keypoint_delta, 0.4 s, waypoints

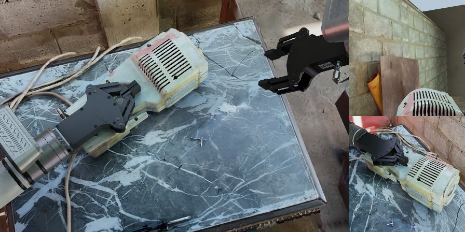R 143 638 333, -59 79 15, 24 -1 97, 45. L -64 706 334, 77 0 64, 64 3 -77, 3. Camera 790, 0 93 38, 100 0 0

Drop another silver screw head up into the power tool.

R500500500499500495501500504 L500503500497500504503500497
